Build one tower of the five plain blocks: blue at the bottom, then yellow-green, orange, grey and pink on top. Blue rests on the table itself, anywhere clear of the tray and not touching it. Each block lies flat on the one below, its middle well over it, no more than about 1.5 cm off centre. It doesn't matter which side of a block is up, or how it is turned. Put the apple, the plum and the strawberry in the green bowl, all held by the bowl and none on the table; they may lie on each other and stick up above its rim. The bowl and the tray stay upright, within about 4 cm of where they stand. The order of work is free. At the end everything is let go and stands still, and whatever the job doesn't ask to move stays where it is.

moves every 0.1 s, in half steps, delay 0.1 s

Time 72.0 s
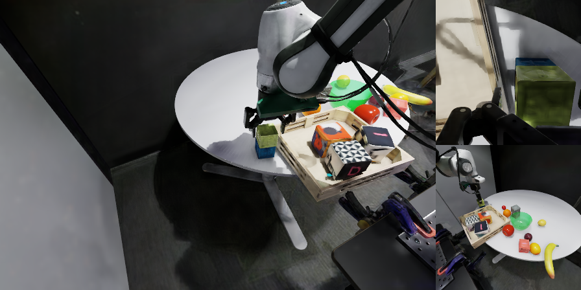C545 R529615370500600500401500490080e598472315

R509422522
R524418551
R537424576
R553450608
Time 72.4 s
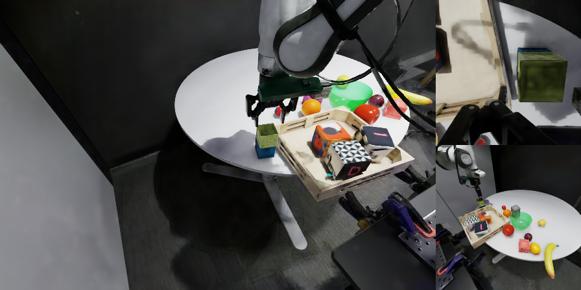C545 R530605374501600500400501490074e601468313

R564474634
R568506649
R567528656
R558554651
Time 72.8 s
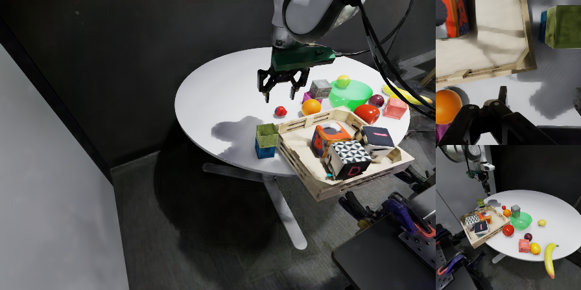C545 R541597392500600500400500490074e606468316

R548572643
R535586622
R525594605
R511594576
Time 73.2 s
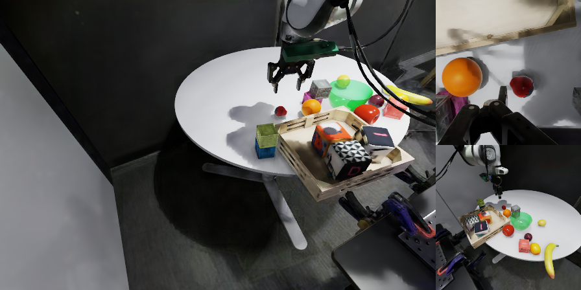C545 R551603411500600500400500491074e607475326

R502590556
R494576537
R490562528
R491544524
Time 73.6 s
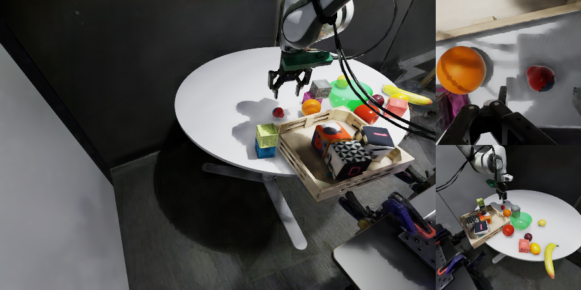C545 R553613417501600497400500491074e606483333

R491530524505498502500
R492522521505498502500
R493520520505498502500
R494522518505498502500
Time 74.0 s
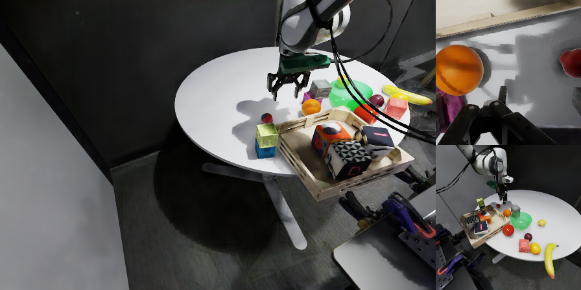C545 R553615417501600497400500490074e605485334

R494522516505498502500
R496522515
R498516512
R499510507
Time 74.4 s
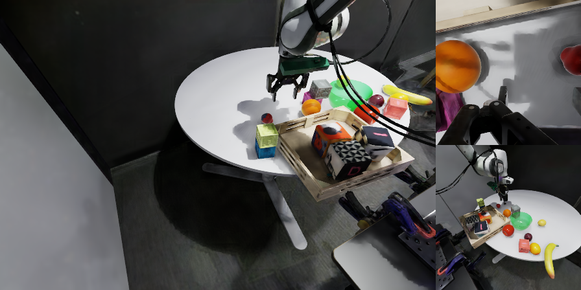C545 R552617419499600499401499490074e605486335

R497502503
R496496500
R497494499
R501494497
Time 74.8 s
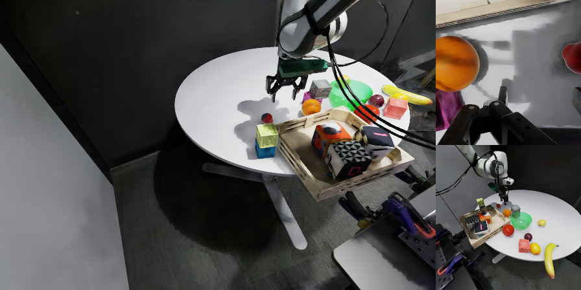C545 R552618420499600500401499489074e604487335

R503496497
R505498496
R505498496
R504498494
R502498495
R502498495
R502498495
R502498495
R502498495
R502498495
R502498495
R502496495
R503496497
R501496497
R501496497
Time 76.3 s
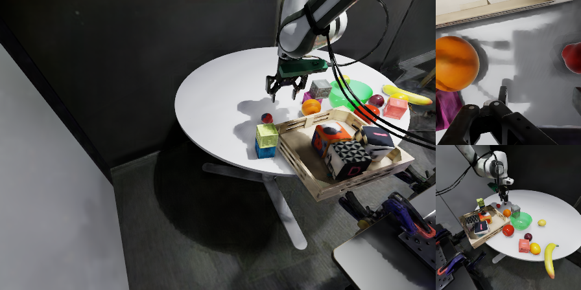C545 R552618420500600500401500489074e604487335

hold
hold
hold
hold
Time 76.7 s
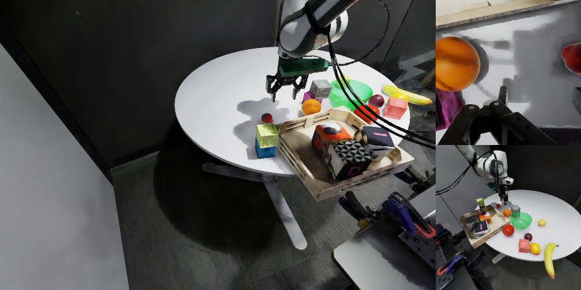C545 R552618419500600500401500489074e604487335

hold
R486506493
R471512484
R451518471
R433524461
R426530460
R428534464
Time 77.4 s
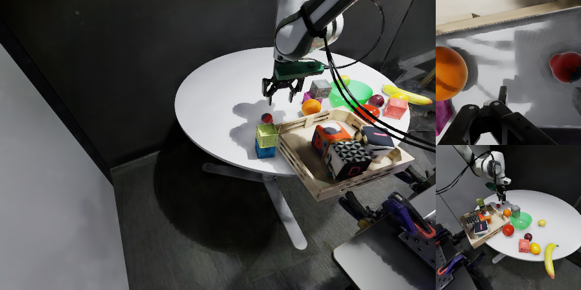C545 R547619415500600499401500489074e602487334

R442546477
R454556489
R468562503
R478564514
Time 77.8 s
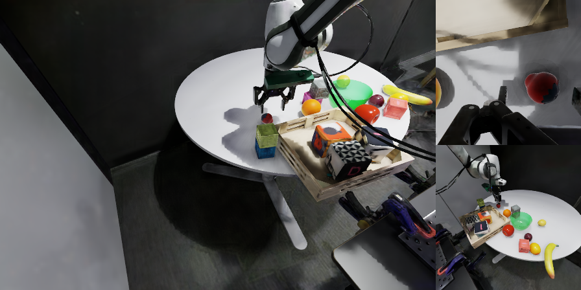C545 R539622408501600497401500488074e598488333

R483560520505502502500
R482554525505502502500
R482546525507502501500
R483538527507502501500
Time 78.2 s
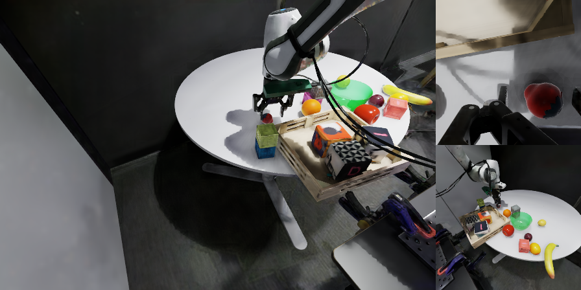C545 R539628407501600497401500489074e597491334

R483530527507502501500
R483524527507500501500
R484520524507500501500
R484520524507500501500
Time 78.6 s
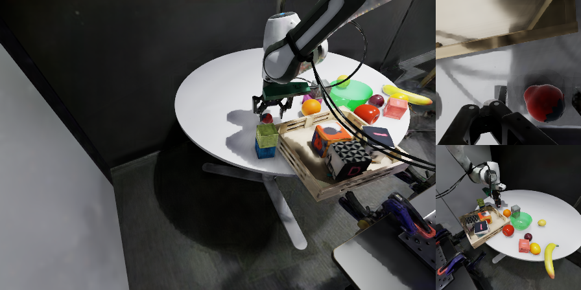C545 R539630407500600497401500489074e596493335

R486520523507500501500
R486520523507500501500
R489518520
R493514514
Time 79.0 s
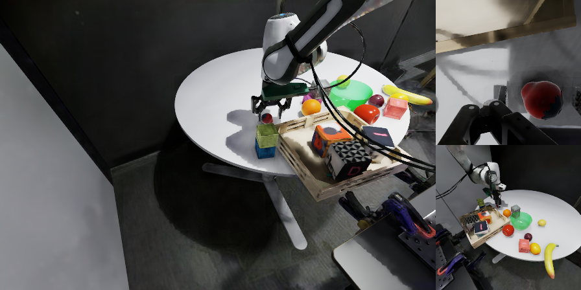C545 R538631408499600498401499489074e596494335

R498508510
R501502506
R502496504
R503494501
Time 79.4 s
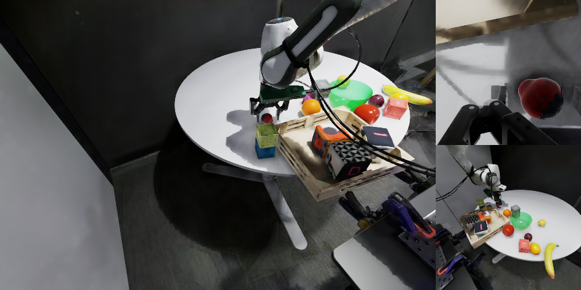C545 R536633410499600500401499489074e595496336

R504496498
R505496496
R505498496
R504498494
R504498494
R504498494
R504498494
R504498494
R502496495
R503496497
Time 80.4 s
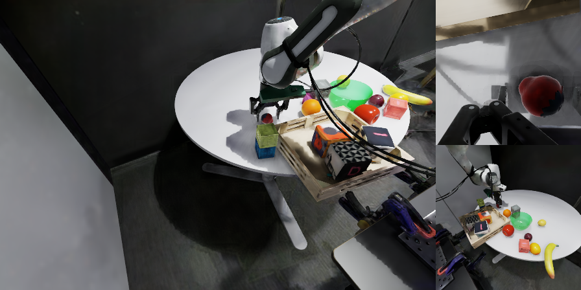C545 R537633411500600500401500489074e595496336

R501496497
R501496497
R501496497
R501496497497500499460
R501496497497500499460
R501496497497500499460
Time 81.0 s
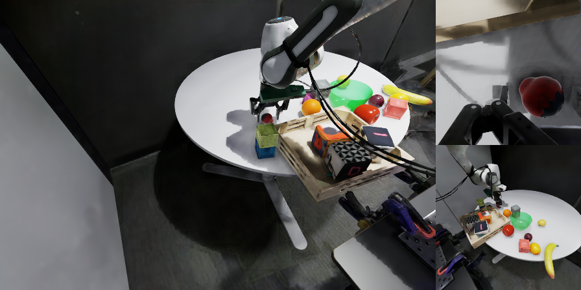C545 R537633410500600500401500489066e595496336

R501498497498500501460
R499500498500500500460
R499500498500500500460
R499502498500500500460
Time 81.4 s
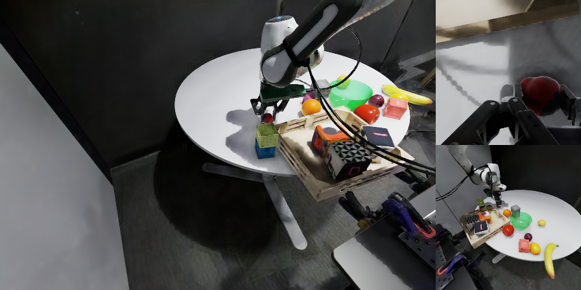C545 R537633410500600500401500489044e595496336

R500500500500500500460
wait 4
R500484500
R502466499
R519432503
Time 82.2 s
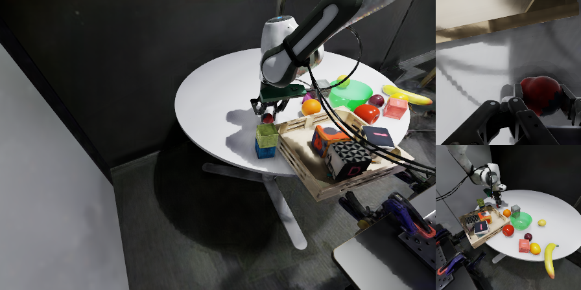C545 R537632410500600500401500489044e595495335

R537402504
R576384511
R612374513
R643384515
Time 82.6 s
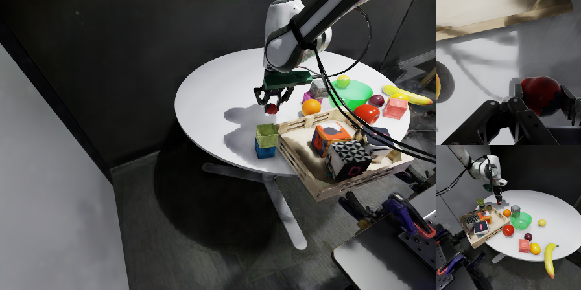C545 R542620412501600501400501491044e599488333

R660396514
R666414512
R665426510497496503490
R665440510498496505490
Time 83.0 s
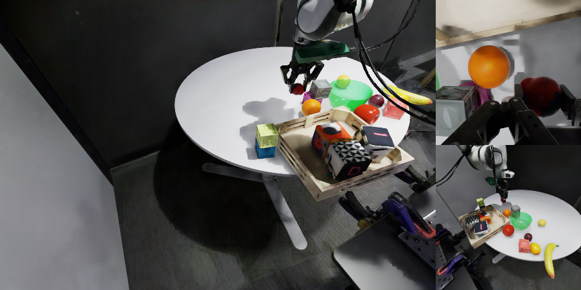C545 R565605417502600501400502491044e611475328

R664450512498496505490
R661468516498496505490
R658482519498496505490
R644510521499496507490
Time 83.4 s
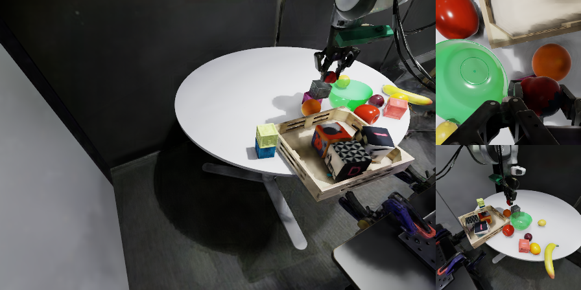C545 R592598420503600500400503491044e621468324

R631532522499496507490
R601564522501496506490
R575588527503496507490
R539608529505496507490
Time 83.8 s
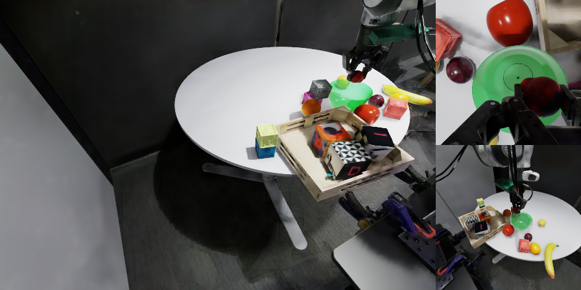C545 R614601420503600497400503491044e627468325

R517620530505496507490
R503616532505496507490
R496606532507496506490
R496586537507496506490
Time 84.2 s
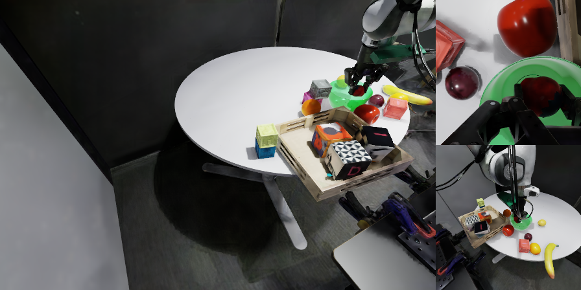C545 R619616419502600497400502491044e628474332

R495572539507496506490
R496554541507498506490
R496542541507498506490
R495530539507498506490
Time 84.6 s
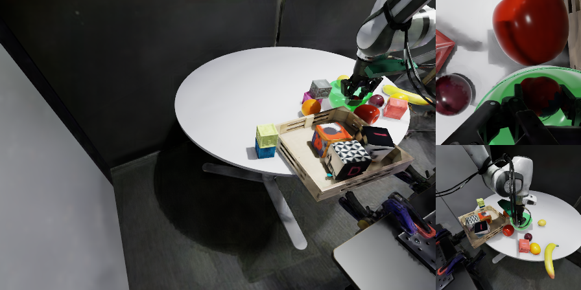C545 R618625419502600497400502491044e628479336

R496522537507498506490
R496516537507498506490
R495514535507498506490
R497514534507498506490
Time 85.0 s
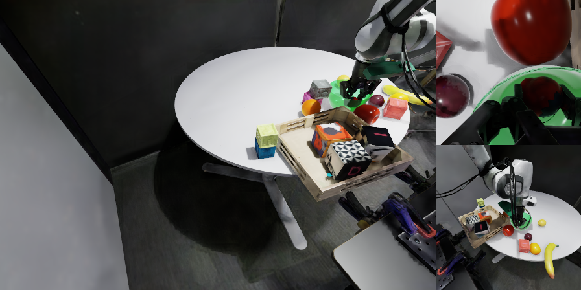C545 R618627419502600497400502491044e628480338

R497514534506496504490
R499514529506498504490
R500512520
R500508511
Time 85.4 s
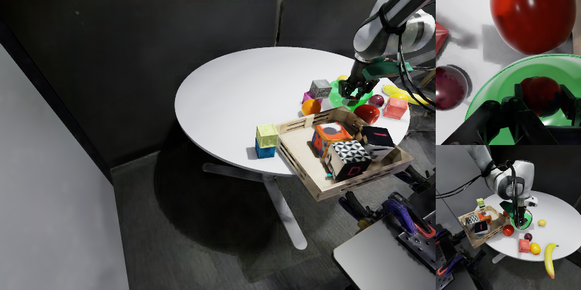C545 R618628423500600499401500490044e628481339

R500502504
hold
R499494498
R498494496
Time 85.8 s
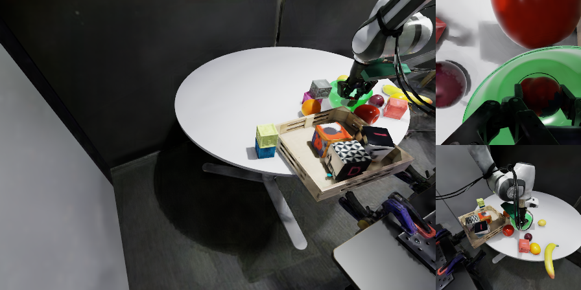C545 R618629424499600500401499490044e628483340

R500496496
R499496494
R499496494
R499496494
R499496494
R499496494
R499496494
R499496494
R499496494
R500496496
R498496496
hold
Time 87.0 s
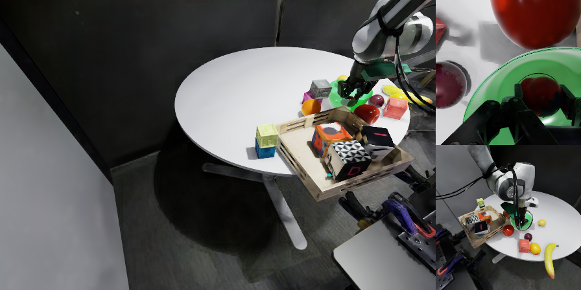C545 R618628424499600500401499490044e628483340

hold
hold
hold
hold
R501500502499500498514
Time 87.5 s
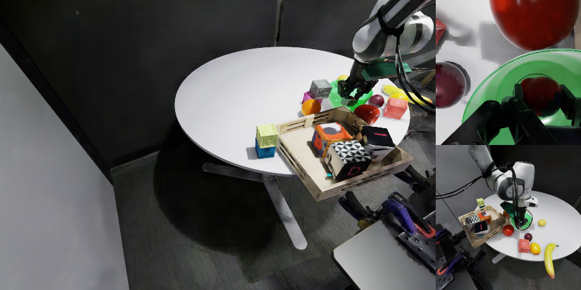C545 R618628423499600500401499490044e628482339

R501500502499500498511
R501500502499500498511
R501500502498500501505
hold
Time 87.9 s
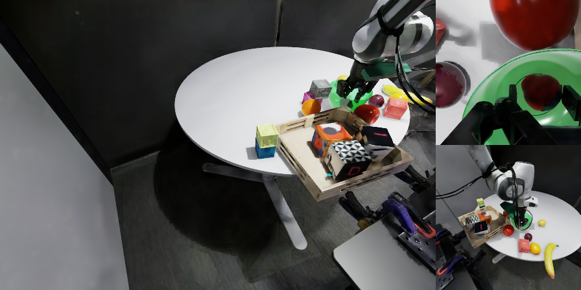C545 R618628423500600500401500489055e627482339

hold
R503484501498500501527
R503466501498500501527
R503434501500500500524
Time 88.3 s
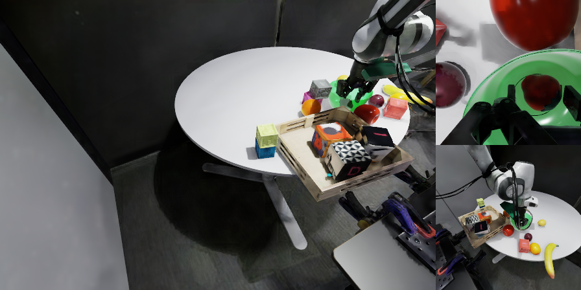C545 R618628423500600500401500489063e627481339

R503406501500498500514
R514396498503488501505
R529396492505476502500
R563420484510458502500
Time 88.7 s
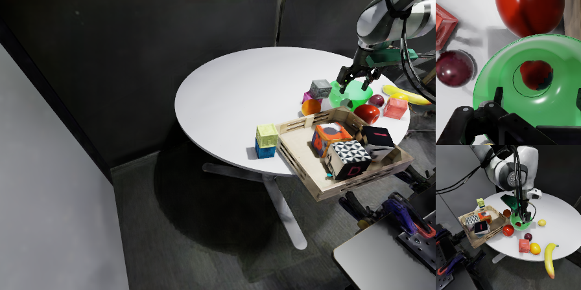C545 R618616426500600501401500488082e629476334

R593442478515444504500
R613474475518432507500
R622494480522424510500
R611518485521428513500
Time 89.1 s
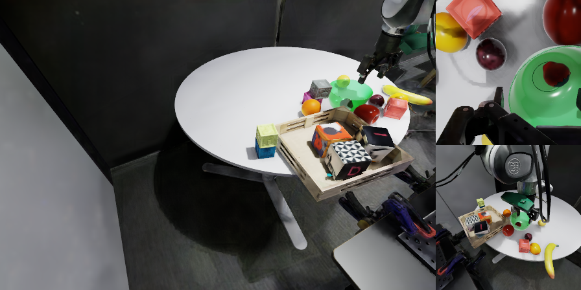C545 R631607424497600506407499462082e636470328

R599532492521432513500
R566544502517446510500
R540554511517456508500
R510554518512470508500
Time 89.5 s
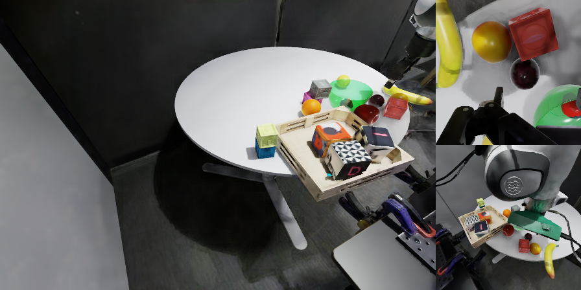C545 R648610421489599510423498436082e647469326

R492550521511480506500
R486536523509488505500
R488520527509494505500
R492510527508496503500
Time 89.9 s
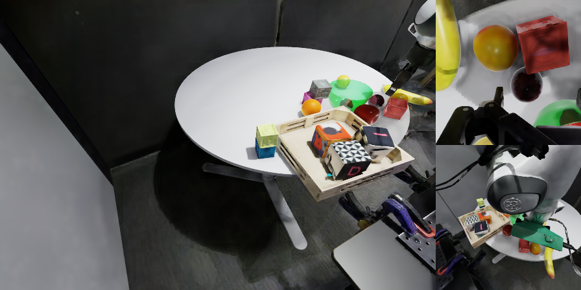C545 R649616420487599511429498429082e651472329

R497506528508496503500
R498506525508498503500
R497508523508498503500
R498508520506498504500
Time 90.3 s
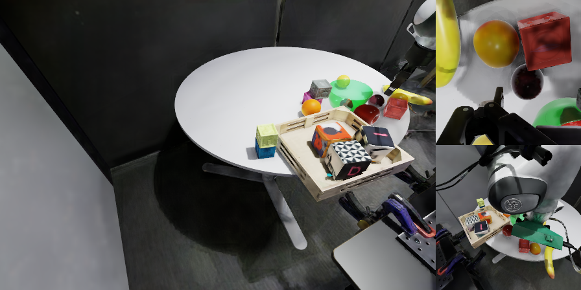C545 R648616421486598512430499429082e652473329

R499508513
R499506509
R500502504
hold
